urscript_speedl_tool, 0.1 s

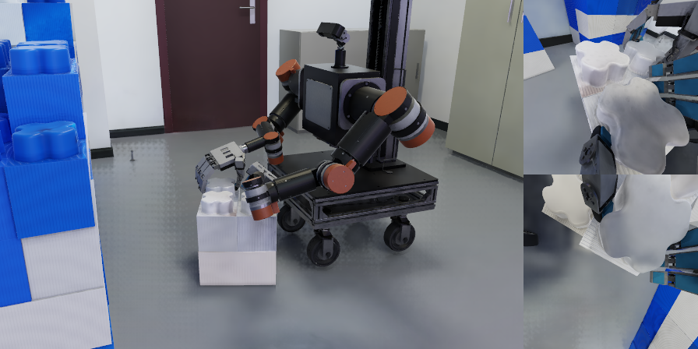R -156 714 1813, 4 95 31, 99 -1 -10, 94, tips -100 -45 146, -140 -169 142, -102 -172 142, -74 -188 139. L -27 710 1624, -57 82 0, -23 -15 96, 99, tips -103 48 144, -133 168 143, -102 180 142, -70 190 140. Camera 1041, 0 34 94, 100 0 0

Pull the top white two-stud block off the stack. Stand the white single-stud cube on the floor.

speedl(in_tool([0.003, -0.006, -0.006, 0.03, 0.01, 0.00]), a=5) # right
rq_move(153) # right
set_thumb([0.000, 0.000, 0.000]) # right
set_index([0.000, 0.000, 0.000]) # right
set_middle([0.014, 0.021, 0.001]) # right
set_ring([0.258, 0.434, -0.110]) # right
speedl(in_tool([0.002, 0.000, -0.006, 0.00, 0.00, 0.00]), a=5) # left
rq_move(113) # left
set_thumb([0.014, 0.010, -0.003]) # left
set_index([0.022, -0.035, 0.005]) # left
set_middle([0.024, -0.040, 0.004]) # left
set_ring([0.090, -0.164, -0.012]) # left
